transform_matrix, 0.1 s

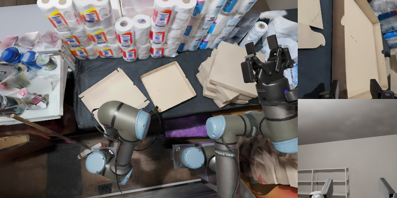R 334 -325 833, 88 30 37, 33 -95 -2, 68. L 331 -83 66, 68 -53 -50, 23 -50 84, 50. Camera 67 0 1205, 29 -4 -96, -4 -100 3
right matrix: -0.342 0.325 0.882 0.334 -0.137 -0.945 0.296 -0.325 0.930 -0.020 0.368 0.833; gripper: 0.068
left matrix: 0.696 0.225 0.682 0.331 0.684 -0.496 -0.535 -0.083 0.218 0.839 -0.499 0.066; gripper: 0.050

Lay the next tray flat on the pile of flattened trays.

right matrix: -0.342 0.325 0.882 0.334 -0.137 -0.946 0.295 -0.325 0.930 -0.020 0.368 0.833
left matrix: 0.697 0.226 0.680 0.331 0.683 -0.497 -0.535 -0.083 0.217 0.838 -0.501 0.079
